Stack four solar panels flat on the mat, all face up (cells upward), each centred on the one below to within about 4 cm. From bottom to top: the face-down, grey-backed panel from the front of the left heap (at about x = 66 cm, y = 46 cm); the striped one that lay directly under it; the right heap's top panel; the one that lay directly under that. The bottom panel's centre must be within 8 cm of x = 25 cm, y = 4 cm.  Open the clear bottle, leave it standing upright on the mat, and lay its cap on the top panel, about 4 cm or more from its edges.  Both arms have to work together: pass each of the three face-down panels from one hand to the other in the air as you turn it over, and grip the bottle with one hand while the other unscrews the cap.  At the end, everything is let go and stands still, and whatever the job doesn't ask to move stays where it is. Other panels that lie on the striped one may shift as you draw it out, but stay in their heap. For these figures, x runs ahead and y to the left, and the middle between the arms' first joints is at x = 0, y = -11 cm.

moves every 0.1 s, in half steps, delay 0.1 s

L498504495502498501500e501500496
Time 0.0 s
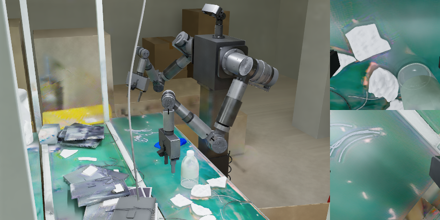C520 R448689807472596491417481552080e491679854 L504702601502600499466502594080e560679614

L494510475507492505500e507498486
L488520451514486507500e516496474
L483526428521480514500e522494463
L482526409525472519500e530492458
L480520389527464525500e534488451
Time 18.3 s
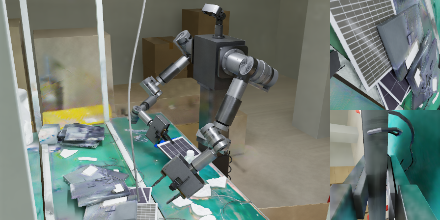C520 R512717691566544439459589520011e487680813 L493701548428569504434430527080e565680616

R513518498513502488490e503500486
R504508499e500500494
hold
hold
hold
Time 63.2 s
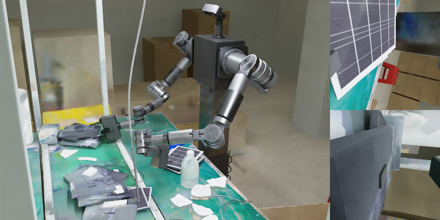C520 R388723751403522501477403498079e499688820 L509712660545542579521409537080e550657592

R498498499500500500460
R500500500500500500460
R500500500500500500460
R500500500500500500470
R500500500500500500487
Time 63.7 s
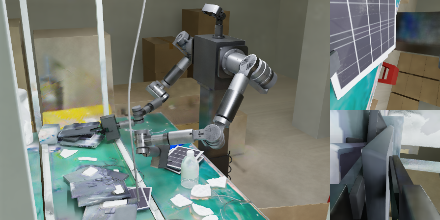C520 R387722751403522501478403498013e498688820 L509712660545542579521409537080e550657592

R499500502500500500487
R500500500500500500487
R502488501500500506490
R504476499500500511490
R507474498502500513488
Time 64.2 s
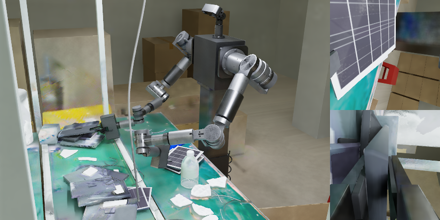C520 R386720751402519501481402499011e498688820 L509712660545542579521409537080e549657592

R506476500500500513490
R505474498500498513490
R504472499501500515490
R506474500501500515490
R507474498499500515490
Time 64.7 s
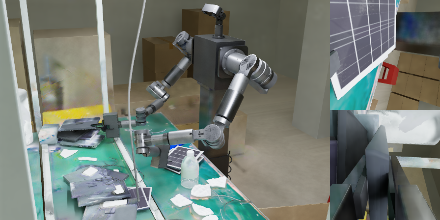C520 R388714752400507501493400498011e499689820 L509712660545542579521409537080e549657592

R503486499500500506490
Re510504497
Re510504497
hold
hold
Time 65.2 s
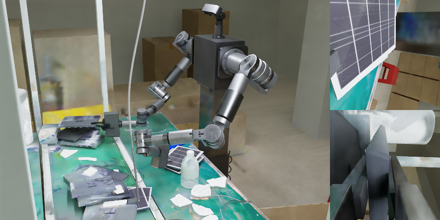C520 R388711751400502501498400498011e500689820 L509712660545542579521409537080e549657592

hold
hold
R501498498502498501490e501500503
R501494492506494502490e501502509
R500488487511488504490e503504516
R503482480519484507490e506504525
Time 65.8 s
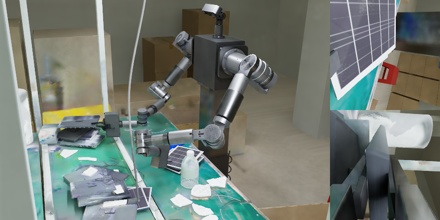C520 R389711749400502499498400497011e501689820 L509712660545542579521409537080e549657592

R507480479525480509490e506506532
R512472472529474513490e507506541
R517466470536472517490e509506548
R527464467541470521490e512506551
R538462465544468524490e512504555
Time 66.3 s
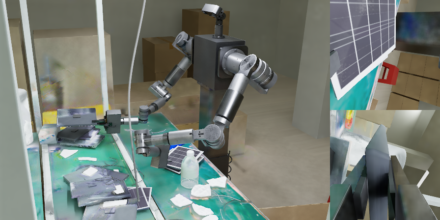C520 R392702740404493473515406469011e503691830 L509712660545542579521409537080e549657592

R548458466547468529490e514502562
R560458468549466534490e515500565
R575460469552464540490e518498568
R585466475553466542490e520496569
R594474480553466547490e520494569
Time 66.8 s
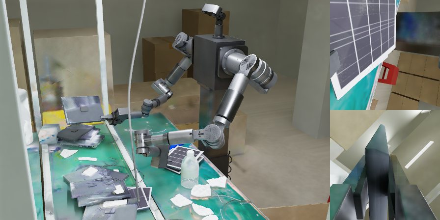C520 R407691730420486442552436444010e506691844 L509712660545542579521409537080e549657592

R605476484551464552490e519490571
R611488493549466553490e520488569
R615496498549466553490e522486565
R617504505546466555490e522484563
R616510514541468553490e510476567
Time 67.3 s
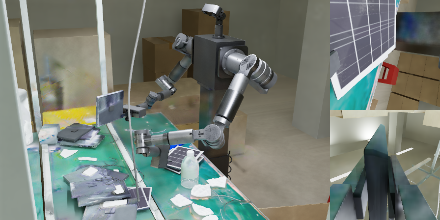C520 R436686724452490413587501452010e512689861 L509712660545542579521409537080e549657592

R610514518537468551490e516480557
R602518524534470548490e515480552
R595520525531472545490e515480548
R584520528526474541490e515482541
R571520527520478533490e513484534
